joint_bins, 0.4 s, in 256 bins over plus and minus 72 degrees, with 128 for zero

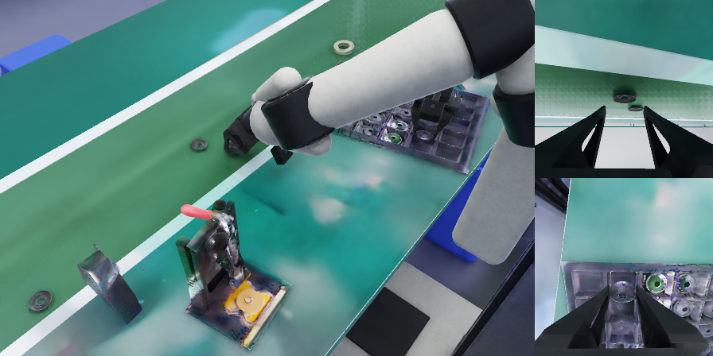R joints -32 91 -76 -137 -16 15 -42, 208 -198 48, -8 26 -96, 96 27 -1, 40. L joints -54 27 -82 -78 -73 -2 -48, 535 92 33, 56 10 -82, -17 99 1, 57. Camera -41 650 762, 44 -52 -73, -76 -65 0

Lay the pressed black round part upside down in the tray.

129 127 128 129 127 127 129 84 129 127 128 130 127 128 130 164
